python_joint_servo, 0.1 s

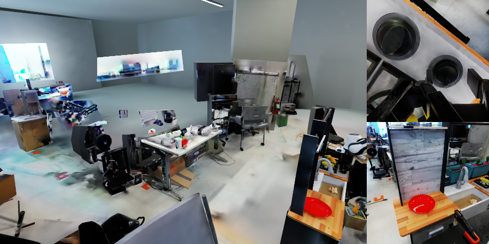R joints -53 75 16 -69 -26 141 -67, 535 -454 32, -1 2 -100, -64 77 2, 50. Camera 553 1550 992, 65 -69 -33, -73 -69 0
arm.servo_j([-0.922, 1.312, 0.286, -1.210, -0.449, 2.462, -1.177])
arm.gripper.move(0.050)

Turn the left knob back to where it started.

arm.servo_j([-0.914, 1.333, 0.279, -1.181, -0.456, 2.463, -1.184])
